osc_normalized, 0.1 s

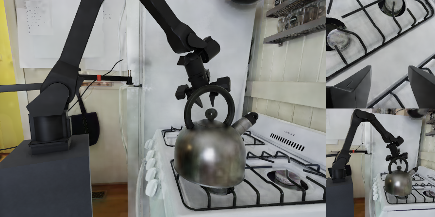R 473 76 185, 55 19 -81, 58 -78 21, 37. Camera 78 -394 266, 41 90 -17, 91 -41 3

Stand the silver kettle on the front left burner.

[-0.089, -0.079, 0.105, 0.033, 0.007, -0.121, 0.12]
